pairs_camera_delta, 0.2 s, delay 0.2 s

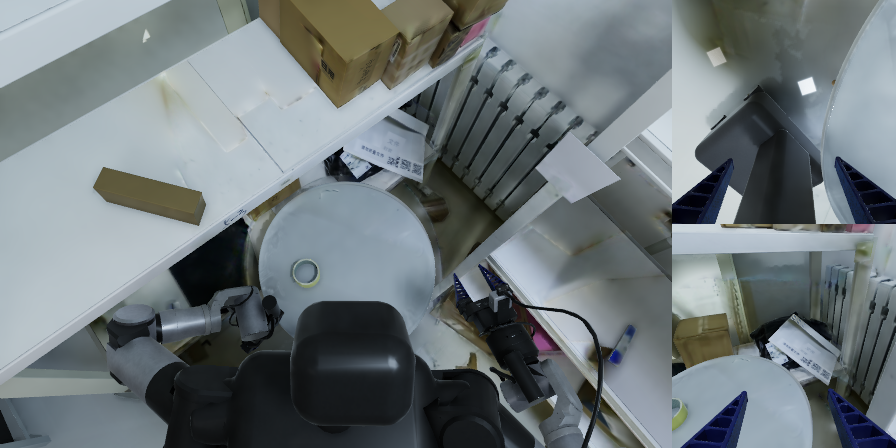R 323 118 1065, -33 -79 52, 94 -31 12, 66. L -209 330 1309, -4 39 92, 64 -70 32, 84. Camera 1430, -1 -34 -94

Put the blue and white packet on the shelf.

R: position x=+51 y=+22 z=+2 rotation rx=-3.3 ry=+3.9 rz=+6.3 grip=-1 | L: position x=+0 y=+0 z=+0 grip=+1
